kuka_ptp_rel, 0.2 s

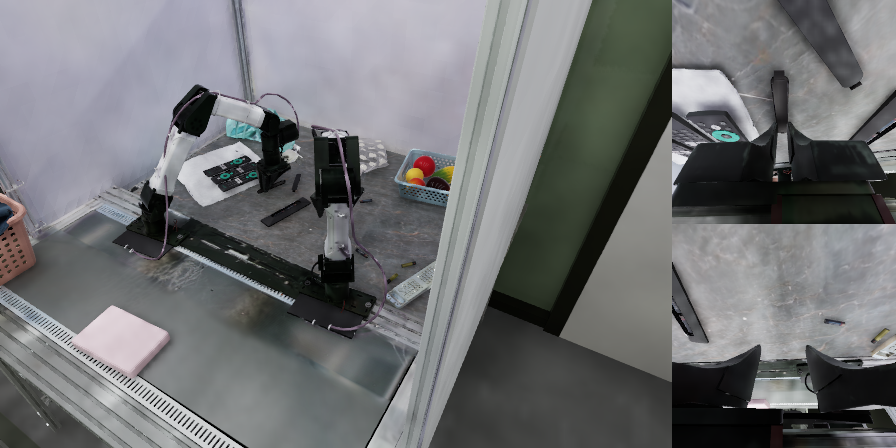R joints 28 81 58 -59 5 37, 205 -192 91, 16 -2 -99, -17 -99 -1, 69. L joints -28 126 95 -59 0 1, 342 132 13, 0 -1 -100, -47 -88 1, 16. Camera -712 -644 902, 70 33 -64, 43 -90 0

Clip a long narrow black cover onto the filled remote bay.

R: PTP_REL {A1 -0.95, A2 -0.91, A3 -0.09, A4 1.20, A5 -4.36, A6 -1.43}
R: GRIP(70.3)
L: PTP_REL {A1 -0.13, A2 -3.52, A3 -1.33, A4 0.70, A5 0.51, A6 -0.29}
L: GRIP(0.0)
